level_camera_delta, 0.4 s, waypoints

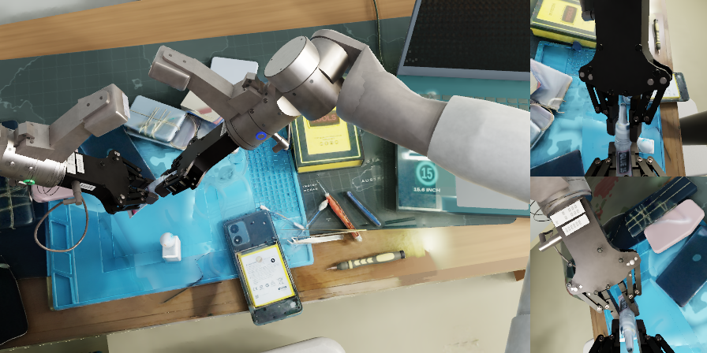R -138 827 272, -73 60 -32, 10 56 82, 19. L -164 840 265, 71 71 -2, 22 -25 -94, 15. Camera 969, 0 95 32, 100 0 0

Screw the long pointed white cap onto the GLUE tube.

R499499501471524487494 L500500500500500500485
